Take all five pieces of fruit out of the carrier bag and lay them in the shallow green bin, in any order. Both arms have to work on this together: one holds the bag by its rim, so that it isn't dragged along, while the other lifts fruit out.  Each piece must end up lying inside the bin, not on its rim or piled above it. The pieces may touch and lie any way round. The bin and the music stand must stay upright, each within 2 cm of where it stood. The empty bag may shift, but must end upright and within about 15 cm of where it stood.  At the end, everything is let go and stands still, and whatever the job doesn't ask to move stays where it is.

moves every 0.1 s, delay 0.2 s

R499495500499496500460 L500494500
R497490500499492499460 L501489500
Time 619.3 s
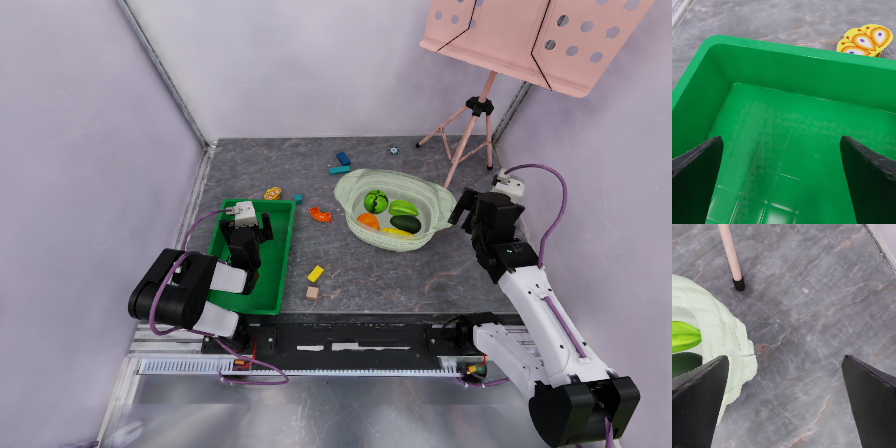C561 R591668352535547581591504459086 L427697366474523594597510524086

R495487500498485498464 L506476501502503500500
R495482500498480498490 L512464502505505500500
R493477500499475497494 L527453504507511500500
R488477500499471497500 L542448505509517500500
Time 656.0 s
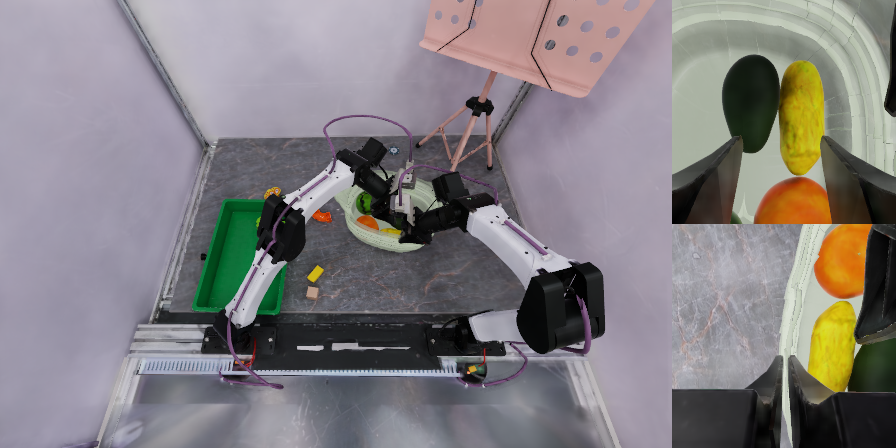C561 R540685342427567509514501599004 L544689362576556468474480405057

L496534484491500510500
L495534485491499510500
L496530486492499509500
L496522489494499507500
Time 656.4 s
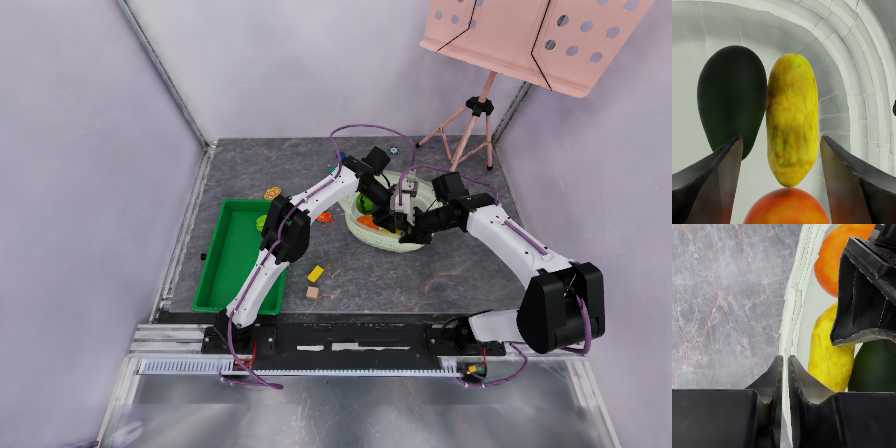C561 R540685342427567509514501599004 L544696359573557464475473407057

L496518490496500507500
L495517491496500506500
L495519491496500506500
L496517492496500506500
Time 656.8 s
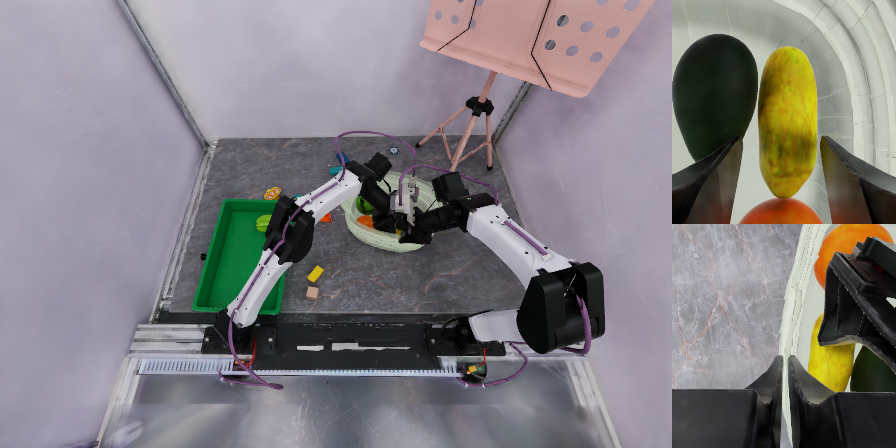C561 R540685342427567509514501599004 L544701357571558461476468408057

L496516492497500506500
L496517491496500506500
L496513492497500505500
L496509494498500505500
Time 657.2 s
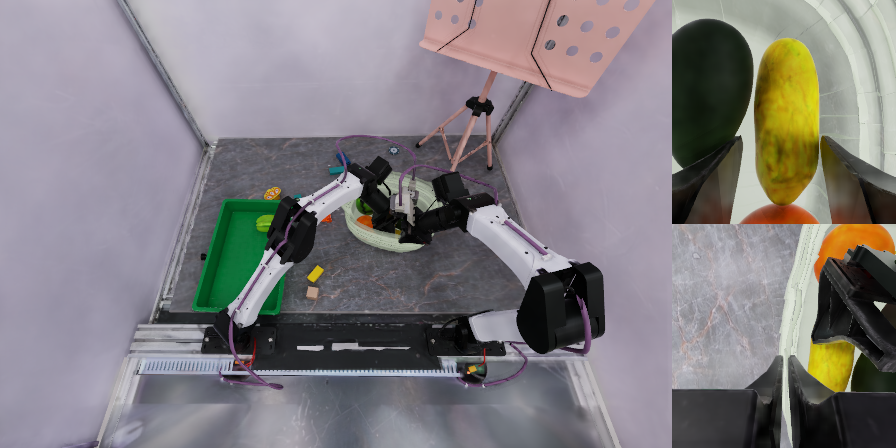C561 R540685342427567509514501599004 L544704355570559459477465409057

L496506495499499504500
L496506496499499504500
L497506496499500504500
L497506496500500503500
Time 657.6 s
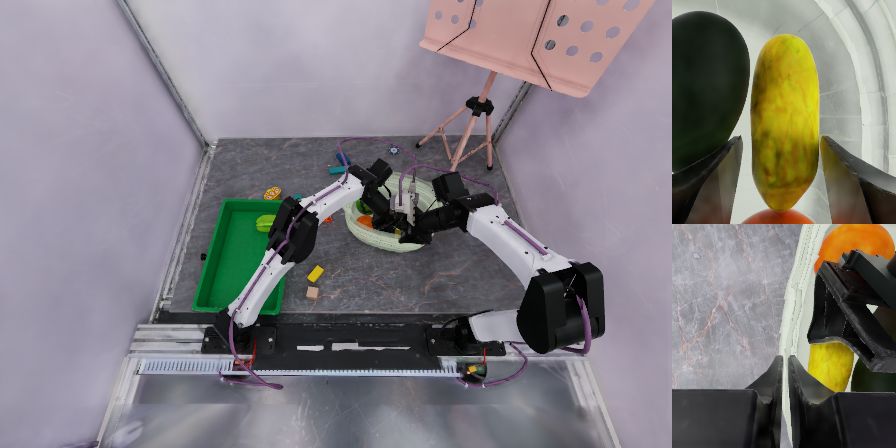C561 R540685342427567509514501599004 L544705355569559459477463410057

L497506497500500503500
L497505498
L497504499
L497503500
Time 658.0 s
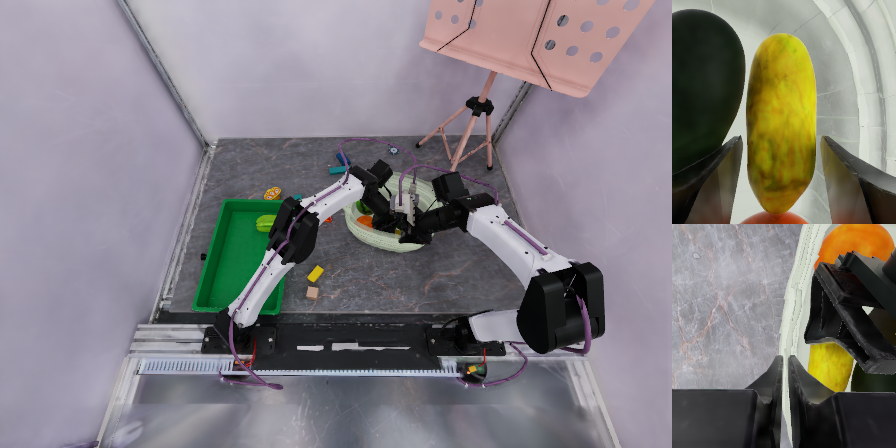C561 R540685342427567509514501599004 L544706354568560458477463410057

L498501500
L500498501
L501497501
L501497501
